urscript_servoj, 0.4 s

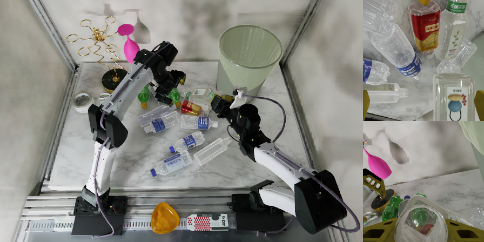R joints 24 64 29 28 -1 26, 354 -157 241, 91 39 -14, 30 -85 -43, 34. L joints -31 129 136 -78 14 -93, 402 5 201, 14 -38 -92, 83 -45 31, 86. Camera -164 -10 951, 50 0 -87, -1 -100 -1
servoj([0.4152, 1.1188, 0.5023, 0.4838, -0.0202, 0.4494]) # right
rq_move(161) # right
servoj([-0.5389, 2.2467, 2.3724, -1.3644, 0.2433, -1.6262]) # left
rq_move(20) # left

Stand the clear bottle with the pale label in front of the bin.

servoj([0.1381, 0.9997, 0.7126, -0.0753, -0.2720, 0.2633]) # right
rq_move(255) # right
servoj([-0.4327, 2.1145, 2.1953, -1.4530, 0.2750, -1.3287]) # left
